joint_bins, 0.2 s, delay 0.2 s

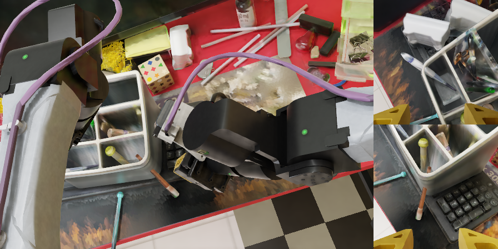R joints 71 83 57 -12 17 10, 183 126 187, 53 61 -59, 78 -63 5, 29. L joints -10 76 74 -74 -40 -57, 267 311 237, 30 61 -74, 82 -56 -13, 35. Camera -110 45 735, 53 11 -84, -21 -94 -26

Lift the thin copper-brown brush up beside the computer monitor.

134 152 142 119 144 149 91 148 119 114 145 145 131 98
